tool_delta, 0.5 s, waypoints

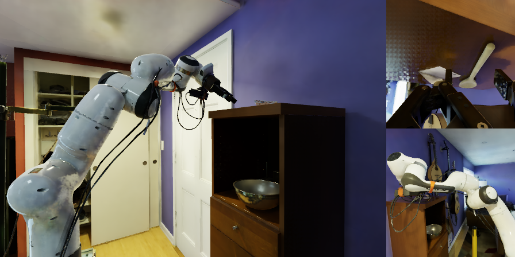R 183 -122 885, 62 65 -44, 56 2 83, 56. Camera 533, 0 1 100, 100 0 0

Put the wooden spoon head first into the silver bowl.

R508529544498503502494
